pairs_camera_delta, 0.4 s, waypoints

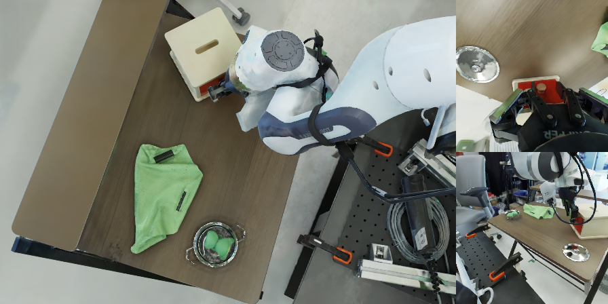R -1 -147 1081, -27 5 96, -85 45 -26, 50. Camera 1102, 0 -21 -98

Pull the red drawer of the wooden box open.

position x=-8 y=-7 z=+24 rotation rx=+0.8 ry=-0.5 rz=+0.3
